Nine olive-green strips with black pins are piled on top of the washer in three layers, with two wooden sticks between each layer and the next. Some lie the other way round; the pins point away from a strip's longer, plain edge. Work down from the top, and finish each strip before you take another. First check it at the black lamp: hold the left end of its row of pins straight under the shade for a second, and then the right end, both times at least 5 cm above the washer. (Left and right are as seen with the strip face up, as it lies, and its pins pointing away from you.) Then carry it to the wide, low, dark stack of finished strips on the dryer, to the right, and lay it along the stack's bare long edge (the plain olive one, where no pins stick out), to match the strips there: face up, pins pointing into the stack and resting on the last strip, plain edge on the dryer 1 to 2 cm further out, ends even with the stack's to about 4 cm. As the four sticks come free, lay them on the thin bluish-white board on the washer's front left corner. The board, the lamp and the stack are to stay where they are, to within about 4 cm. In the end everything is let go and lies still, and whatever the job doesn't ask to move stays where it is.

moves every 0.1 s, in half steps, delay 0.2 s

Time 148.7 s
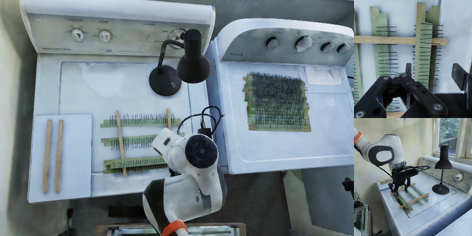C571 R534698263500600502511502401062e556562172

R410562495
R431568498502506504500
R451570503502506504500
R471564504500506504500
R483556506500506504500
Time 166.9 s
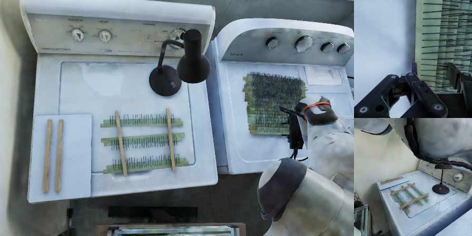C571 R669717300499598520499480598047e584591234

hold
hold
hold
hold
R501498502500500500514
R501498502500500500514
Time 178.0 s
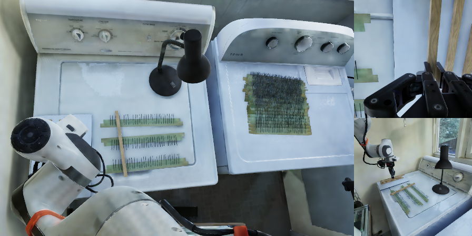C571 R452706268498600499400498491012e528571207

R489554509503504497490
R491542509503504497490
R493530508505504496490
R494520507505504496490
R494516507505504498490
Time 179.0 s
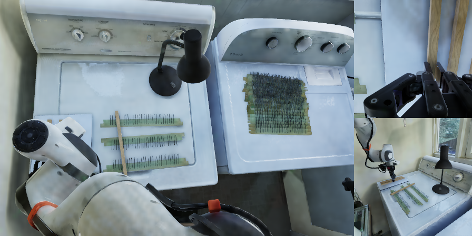C571 R450714269499600499400499492012e524575213

R497506503
R499502503
hold
hold
hold
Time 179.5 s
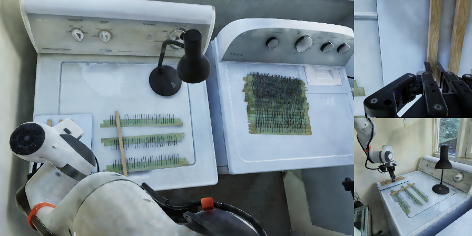C571 R450716269500600500400500493012e523576213

hold
hold
R502500499498500501514
R502500499498500501513
R502500499498500501513
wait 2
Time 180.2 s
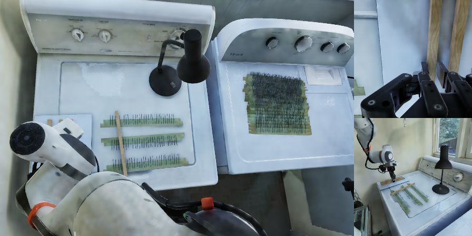C571 R450716269500600500400500493025e523576213

hold
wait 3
R498498496
R498498495
R498480495
R498462496
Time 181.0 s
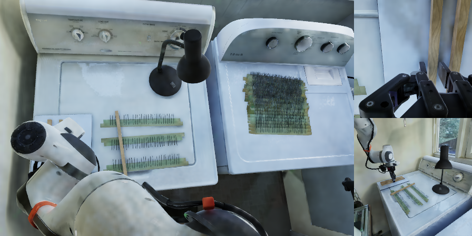C571 R450715269500600500400500494025e523576213

R523418498
R549380497502496499500
R609380494504494498510
R663396486505490498510
R700434475505490498507
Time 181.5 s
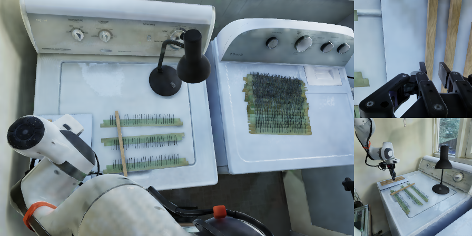C571 R452705271499600499400499492028e528572208

R713464467505490498500
R689482467504490498500
R658490470504492500500
R612492476505494502500
R577492481508494503500
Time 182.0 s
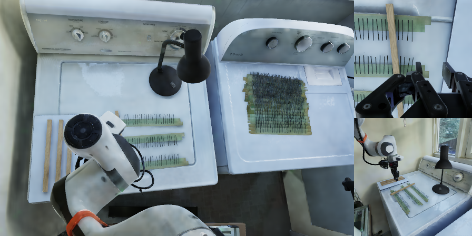C571 R485698269501600500401501487035e542564194

R544492485506496504500
R525490488505498502500
R514490492
R509492496
R509492496
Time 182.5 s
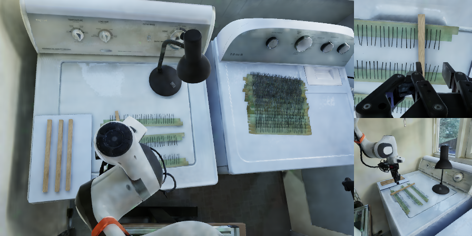C571 R494698267501600501401501485035e546562187

R509494496
R509494496
R505494498
R504496498
hold
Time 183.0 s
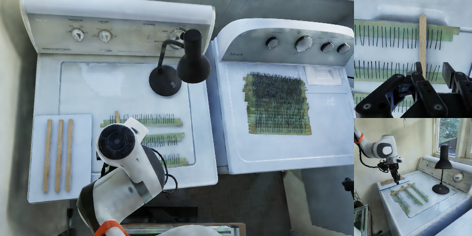C571 R495697267500600502401500485035e547562186

hold
hold
R496502500
R496502500
hold
hold
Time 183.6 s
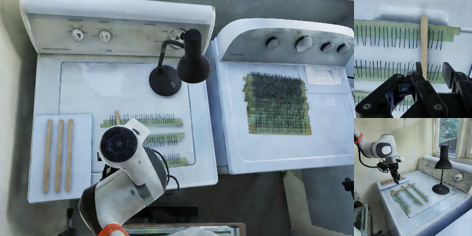C571 R495697267500600503401500484035e547562185

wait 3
R498512521
R495522537500498500500
R493544562500496500500
R491562581499492498500
R493578578499492498500
R496586568498494496500
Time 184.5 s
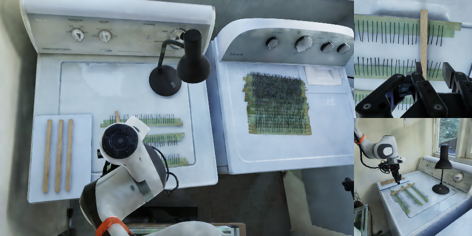C571 R494700271498600504401499484035e545563191

R497582547497496497500
R497572532
R497552523
R498536521
R501518517
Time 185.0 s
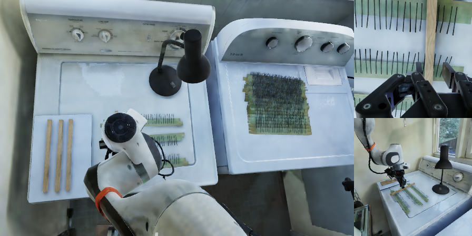C571 R494713278499600502402499482035e539567204

R501508517
R502502514
R502502514
R504502514
R504502514
R502504510501498497464
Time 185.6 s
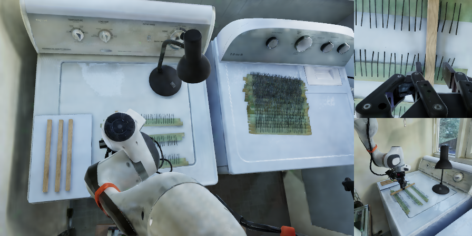C571 R493715278499600502402499482035e538568207

R501504506502498499464
R498502501500500500468
R496502500500502500478
R497500499500502500487
R497500499500502500488
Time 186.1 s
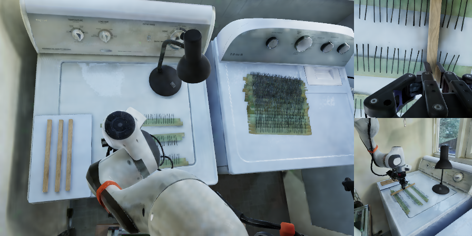C571 R494716280500600502402500480012e538569208

R497500499500502500488
R499500498
R499500498
hold
hold
hold
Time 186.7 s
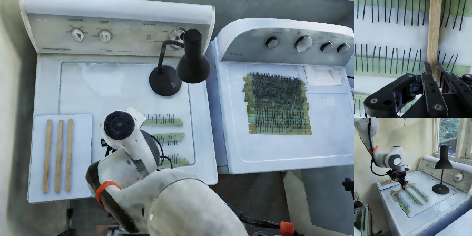C571 R494716280500600503402500481012e538569208

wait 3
R501480497
R499460498
R472424491500502500490
R447390480497506499490
R407396463497510499490
R375414451496512500490
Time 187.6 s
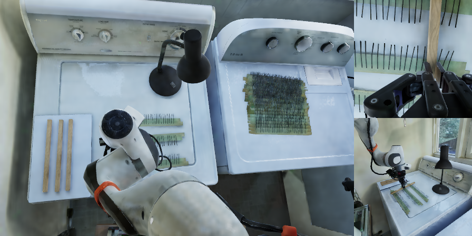C571 R491711281500600503402500482012e538568206

R364450443494514501490
R367480444493514499490
R388514456493512499490
R402538468493512499490
R434560481492508497490
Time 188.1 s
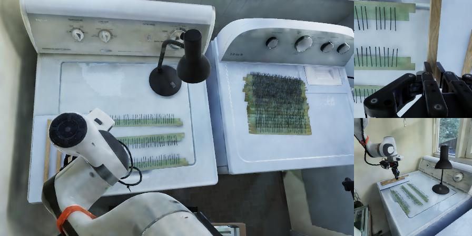C571 R469700273499600503401499489012e536567201

R457570493495506498490
R475568503
R485560505
R489544505
R492528506
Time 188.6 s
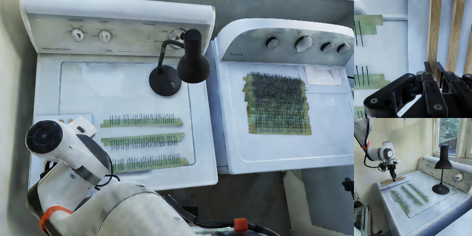C571 R459711269500600500400500493012e529571209

R494514505
R494504505
R495500504
R495500504
R497500503
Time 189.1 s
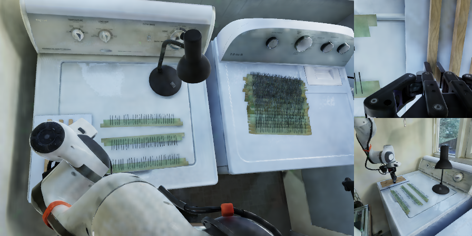C571 R458715269500600499400500494012e527573212

R496500502
R496500502
hold
hold
hold
hold
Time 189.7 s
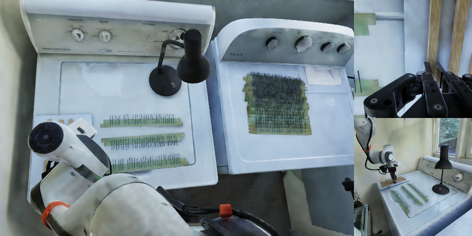C571 R458715269500600500400500493012e527574211

hold
R500500500500500500514
R500500500500500500513
R500500500500500500513
hold
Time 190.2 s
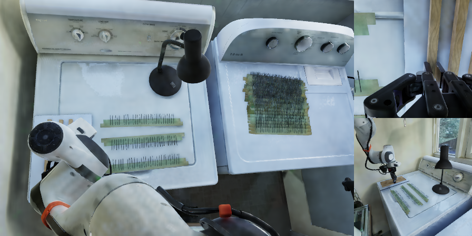C571 R458715270500600500400500493020e526574211

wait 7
R502480499
R502462499
R513420509500514500500
R529382515497528499500
R560382536498562501536
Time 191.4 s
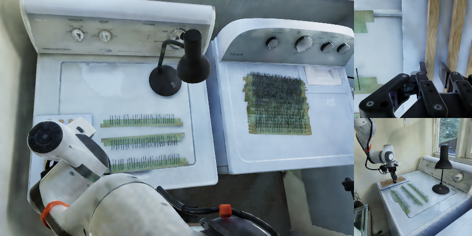C571 R457713271500600501400500494025e528573210

R586400553497590503536
R606440564497608503533
R613474565497616503524
R614498562495618504515
R608508559495620504505
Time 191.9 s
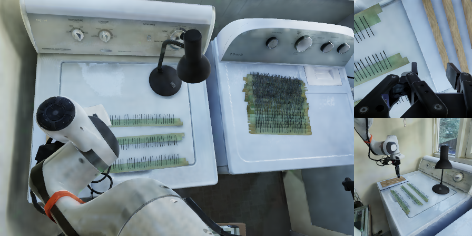C571 R470697284499600503411498546056e534568205

R598508557498616505500
R590510558498612505500
R573512550501598506500
R558512546501584506500
R538510535500562504500
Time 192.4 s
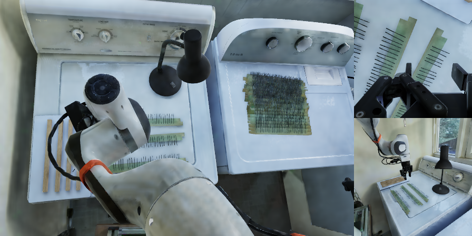C571 R490698297501600504465497593061e538568207

R523508527500544504500
R509504516500526504500
R501504508498516505500
R498502505498508505500
R497502503498506505500
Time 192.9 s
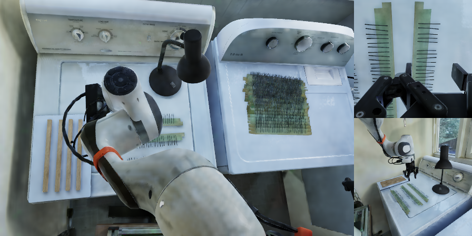C571 R496699302502600504492496600061e538569209

R497502503
R496502502
R496502502
hold
hold
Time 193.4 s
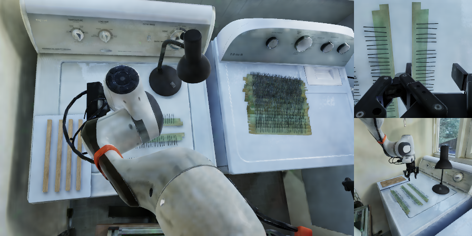C571 R496699302501600504495496600061e538569210

hold
hold
hold
hold
hold
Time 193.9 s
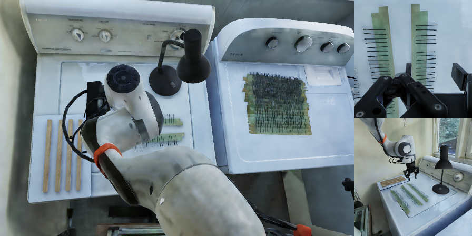C571 R496699302500600504495496600061e538569210

hold
hold
hold
R515506500
R531514501
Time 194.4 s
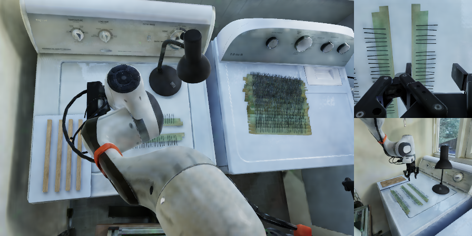C571 R496699302500600504494496600061e539569210

R562530501499498498500
R587544498
R592556495497498499500
R584564492
R559564491
R540566491
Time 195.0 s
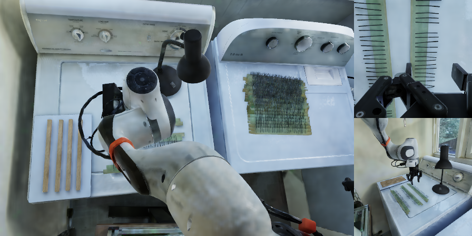C571 R509707304500600502493498600061e540571213

R520558491
R511552491
R505538491
R505526491
R505514491
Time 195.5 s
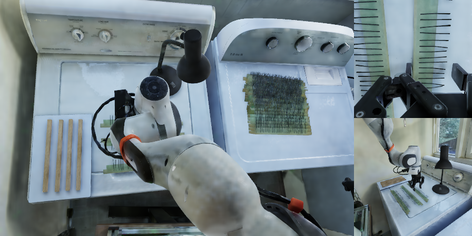C571 R514716304500600502493498600061e539573218

R504506494
R505506491
R505506491
R505506491
R505506491
R505506491499500498476
R505506491499500498476
R504504489499500498480
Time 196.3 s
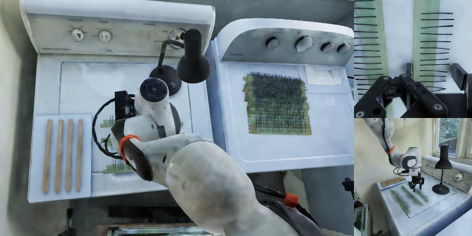C571 R514718304500600502493498600058e539574219

R505506487497500499489
R505506487497500499491
R505506487497500499491
R505506487497500499491
R505506487
R505506487
R505506487
R505506487
R505506487
R505506487
R505506487
R505506487
R505506487
R505506487
R505506487
R505506487
R505506487
R505506487
R505506487
R505506487
R505506487
R505486487
R505468487
R525422482496506502490
R543376478496510506490
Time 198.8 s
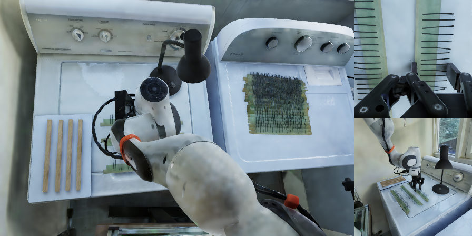C571 R514717304499600503493497600047e540573217

R588356467499524516490
R628354453499536527490
R663380439501544532490
R680404432502548534490
R680424456505552531490
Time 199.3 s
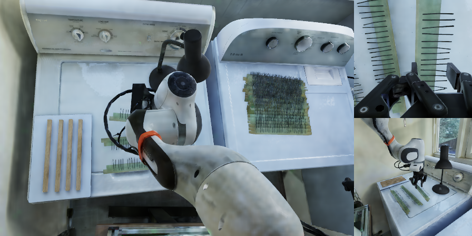C571 R530700301490599503510499599047e548567206

R672436483506556528490
R641448539504552518490
R615458584500548511490
R576470610497538503490
R554482623493532499490
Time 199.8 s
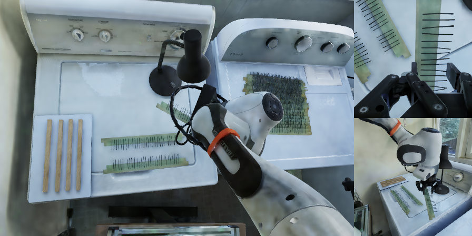C571 R565691299478597513544498590047e557564196

R533494606490524498490
R521498585490518498490
R513496558491512500490
R506490537494510501490
R502484523495508502490
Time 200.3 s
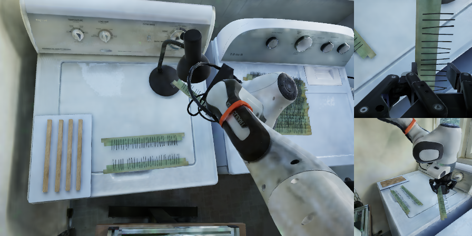C571 R572691315481597515555498584047e557566206

R500480515496506502490
R499478512496506502490
R499480512496506502490
R500482509
R502488505
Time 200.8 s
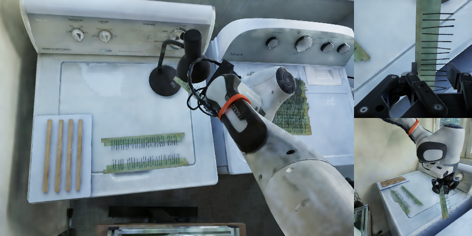C571 R572691317481597514557499582047e557567209

R504496500
R504500498
R503504497
R503504497
R502502499
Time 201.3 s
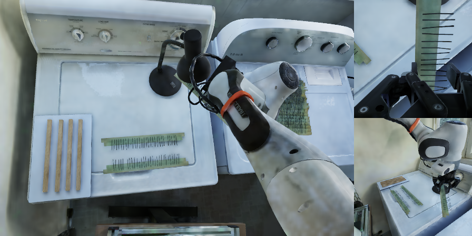C571 R572689318481597514558500581047e557567209

hold
hold
hold
R501498487500488500490
R500494471500476500490
R496488438501444502490
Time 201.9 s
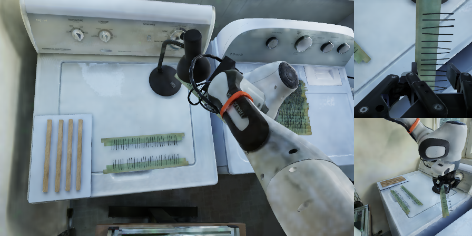C571 R573689317481597513558500582047e557567209

R492482409501418502490
R479488391501396497490
R463496385503382492490
R439514405505374482490
R420530424507372477490
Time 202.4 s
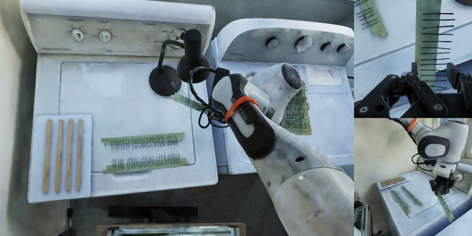C571 R573690305481598501514502599047e557566205

R401536461514370472490
R391538492520372471490
R392526523526376475490
R394512542528380479490
R412498549526396486490
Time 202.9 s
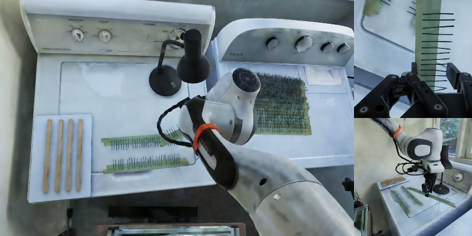C571 R557696299502600498439503579047e554565202

R426492551522410490490
R448492541517432494490
R464494532514448496490
R477498522510466498490
R484500514506478499490
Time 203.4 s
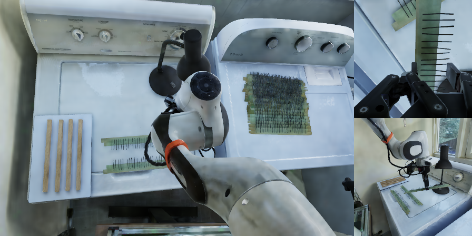C571 R545695307507599511409501542047e551565202

R486502508504484500490
R488502508505488502490
R488500508505490502490
R487502506505490502490
R488502503503494501490
